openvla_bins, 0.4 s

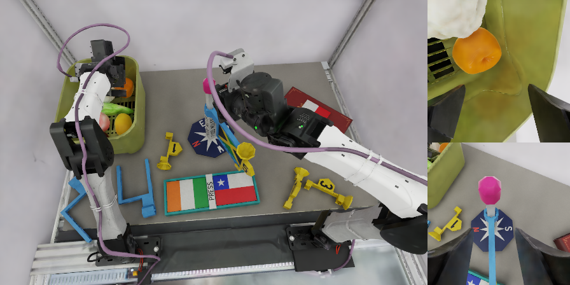R 30 -118 605, -46 -56 69, 87 -46 20, 58. L -360 -250 879, -36 -19 91, 3 -98 -20, 88. Camera 816, -1 -45 -89

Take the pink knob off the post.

122 125 135 126 129 126 167 128 128 128 128 128 128 255
